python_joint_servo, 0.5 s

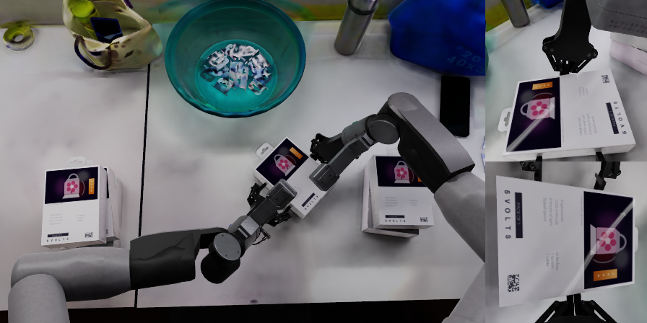R joints 71 46 -91 -67 0 -31 55, 487 -190 35, 5 43 -90, 67 65 35, 0. L joints -47 26 94 -105 -68 26 45, 388 -91 28, 59 -47 -66, -71 -70 -14, 70. Camera 147 -9 1021, 32 -1 -95, -2 -100 0
right.servo_j([1.235, 0.805, -1.595, -1.177, 0.009, -0.541, 0.965])
right.gripper.move(0.000)
left.servo_j([-0.819, 0.450, 1.635, -1.834, -1.189, 0.459, 0.779])
left.gripper.move(0.070)

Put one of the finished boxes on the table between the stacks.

right.servo_j([1.223, 0.793, -1.599, -1.185, 0.011, -0.555, 0.961])
left.servo_j([-0.821, 0.443, 1.630, -1.827, -1.177, 0.444, 0.781])
